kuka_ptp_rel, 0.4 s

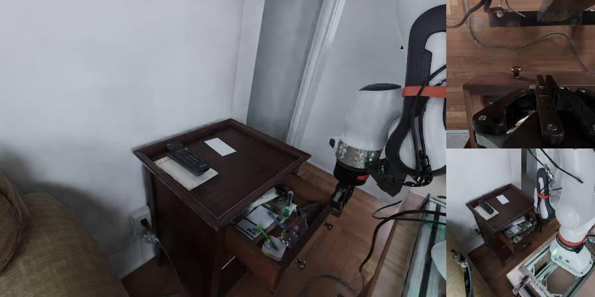R joints -4 31 -20 -166 -32 194 9, 240 -87 257, -10 -2 -100, 0 100 -2, 8. Camera 185 462 691, 58 -62 -52, -69 -72 8

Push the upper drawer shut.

PTP_REL {A1 -3.08, A2 16.22, A3 0.73, A4 7.89, A5 1.78, A6 8.39, A7 -2.39}
GRIP(8.0)
